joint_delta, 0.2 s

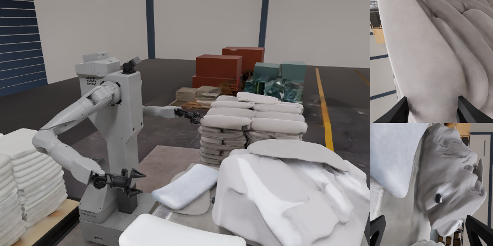R joints 46 -58 -33 94 36 44 -5, 454 -577 171, 82 52 -25, 23 10 97, 89. L joints -30 34 23 -116 -53 22 28, 467 567 133, 83 38 -40, -37 -16 -92, 49. Torso joints -345. Head 14 56. Camera 1048 -1684 955, -29 89 -34, 95 31 0

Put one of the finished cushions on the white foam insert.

R500500500500500500500501 L501499505495500499498458
